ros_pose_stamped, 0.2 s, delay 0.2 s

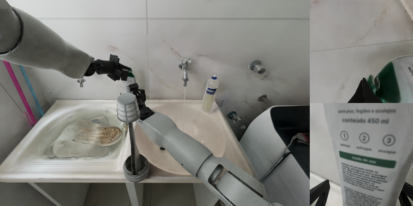R 828 204 114, 88 47 0, 47 -88 0, 88. L 828 190 260, 64 -67 -37, -27 26 -93, 0. Base. Head 0 40. Camera 156 59 611, 76 1 -65, 1 -100 0
right_pose: {position: {x: 0.8279, y: 0.2039, z: 0.1137}, orientation: {x: -0.687, y: -0.171, z: -0.685, w: 0.171}}
right_gripper: {position: 0.0876}
left_pose: {position: {x: 0.8281, y: 0.1902, z: 0.2602}, orientation: {x: -0.312, y: 0.768, z: -0.521, w: 0.203}}
left_gripper: {position: 0.0000}
base: {forward: 0.0000, left: 0.0000, turn_left: 0.000}
head: {pan: 0.000, tilt: 0.705}

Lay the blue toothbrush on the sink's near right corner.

right_pose: {position: {x: 0.7804, y: 0.1857, z: 0.1150}, orientation: {x: -0.700, y: -0.197, z: -0.668, w: 0.160}}
right_gripper: {position: 0.0880}
left_pose: {position: {x: 0.7962, y: 0.2286, z: 0.2982}, orientation: {x: -0.310, y: 0.769, z: -0.519, w: 0.207}}
head: {pan: 0.000, tilt: 0.707}
